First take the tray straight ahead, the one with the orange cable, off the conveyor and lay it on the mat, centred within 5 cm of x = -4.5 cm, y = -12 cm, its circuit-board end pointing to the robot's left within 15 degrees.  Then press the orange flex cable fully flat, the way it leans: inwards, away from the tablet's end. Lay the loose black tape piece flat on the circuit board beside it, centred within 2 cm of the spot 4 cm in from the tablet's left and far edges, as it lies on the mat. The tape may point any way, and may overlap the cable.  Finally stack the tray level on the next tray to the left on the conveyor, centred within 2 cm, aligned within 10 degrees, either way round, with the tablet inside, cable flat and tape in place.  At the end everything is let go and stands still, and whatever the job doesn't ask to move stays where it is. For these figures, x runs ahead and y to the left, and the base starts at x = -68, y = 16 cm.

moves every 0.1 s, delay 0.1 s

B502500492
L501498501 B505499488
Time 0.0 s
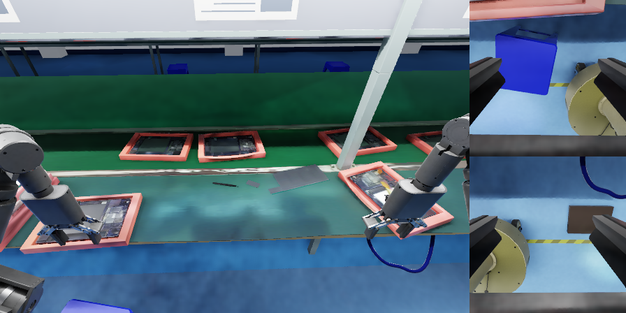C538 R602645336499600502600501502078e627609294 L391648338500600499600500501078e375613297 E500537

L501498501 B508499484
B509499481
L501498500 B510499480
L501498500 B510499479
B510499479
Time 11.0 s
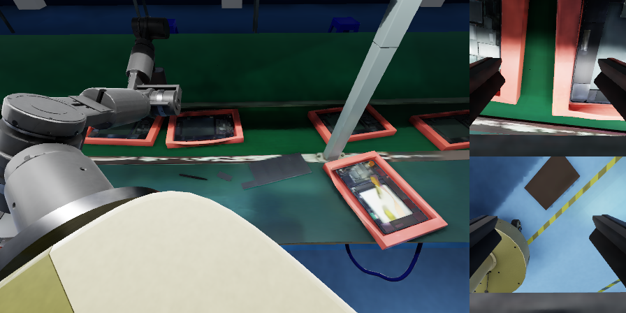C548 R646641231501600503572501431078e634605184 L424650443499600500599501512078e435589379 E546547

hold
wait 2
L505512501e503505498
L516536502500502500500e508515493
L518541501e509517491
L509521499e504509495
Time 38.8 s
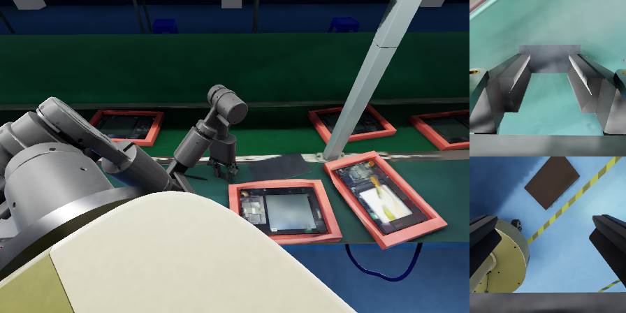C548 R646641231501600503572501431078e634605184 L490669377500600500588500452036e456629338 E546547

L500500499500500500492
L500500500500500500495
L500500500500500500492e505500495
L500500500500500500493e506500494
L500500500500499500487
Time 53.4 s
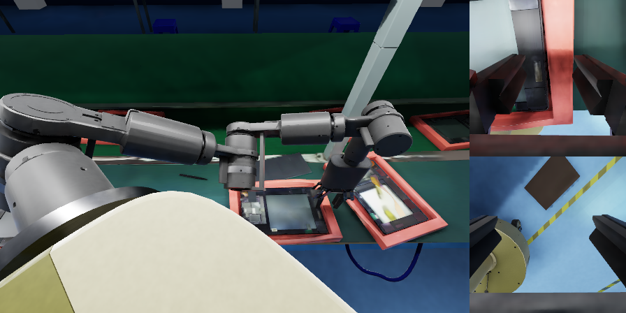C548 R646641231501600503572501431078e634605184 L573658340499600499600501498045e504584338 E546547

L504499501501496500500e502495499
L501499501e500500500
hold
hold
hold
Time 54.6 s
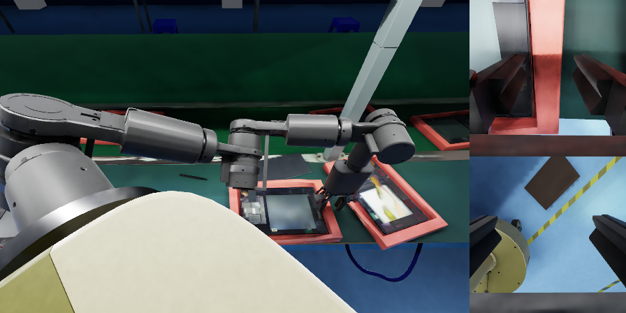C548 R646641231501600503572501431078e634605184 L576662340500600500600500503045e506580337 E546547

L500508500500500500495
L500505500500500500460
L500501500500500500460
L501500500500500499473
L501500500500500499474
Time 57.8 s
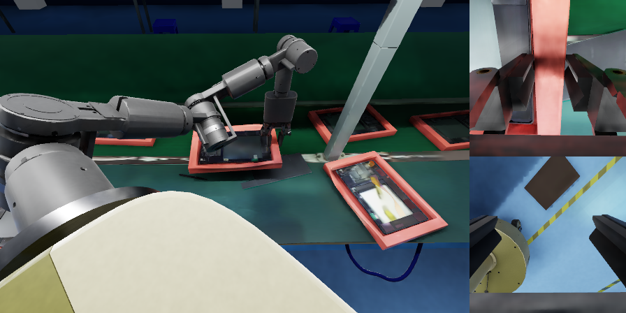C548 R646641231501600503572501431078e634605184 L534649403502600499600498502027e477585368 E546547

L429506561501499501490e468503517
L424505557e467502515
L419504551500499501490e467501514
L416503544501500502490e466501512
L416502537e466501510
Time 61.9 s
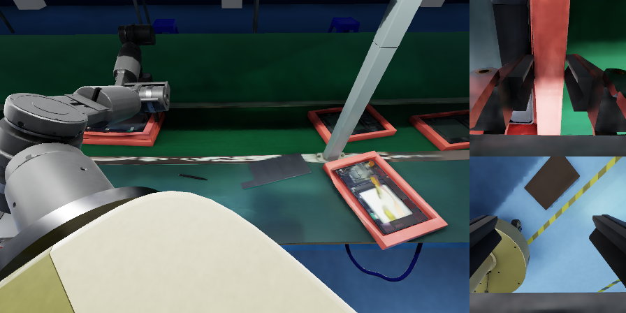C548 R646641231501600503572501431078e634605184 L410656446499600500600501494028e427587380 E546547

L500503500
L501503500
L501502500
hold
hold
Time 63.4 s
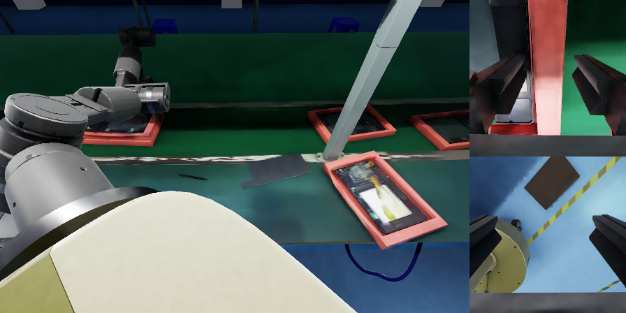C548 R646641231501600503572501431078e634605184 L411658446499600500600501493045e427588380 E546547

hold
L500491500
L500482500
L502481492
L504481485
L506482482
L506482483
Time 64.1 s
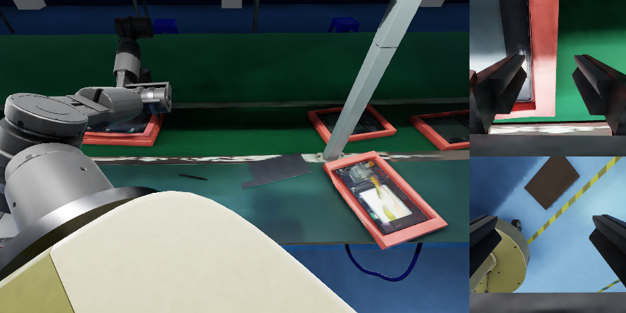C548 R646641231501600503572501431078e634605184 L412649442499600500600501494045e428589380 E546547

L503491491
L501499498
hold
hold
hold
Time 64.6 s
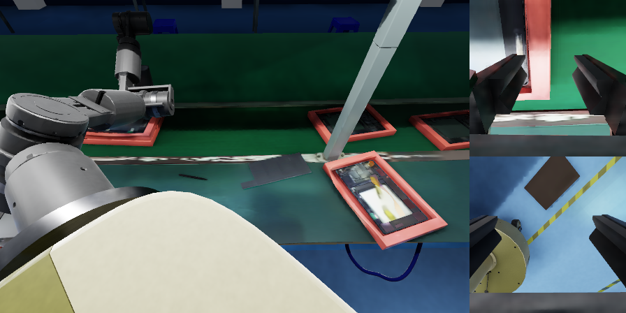C548 R646641231501600503572501431078e634605184 L413645439499600500600501494045e430591379 E546547

hold
hold
hold
hold
hold
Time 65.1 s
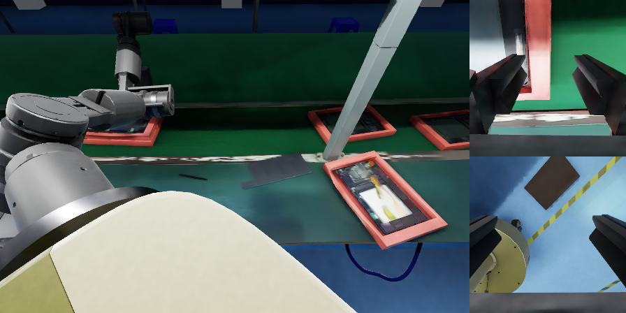C548 R646641231501600503572501431078e634605184 L413645439499600500600501494045e430591379 E546547

hold
hold
hold
hold
hold
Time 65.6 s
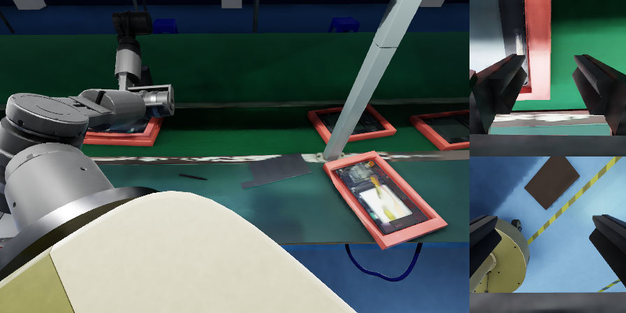C548 R646641231501600503572501431078e634605184 L413645439499600500600501494045e430591379 E546547

done
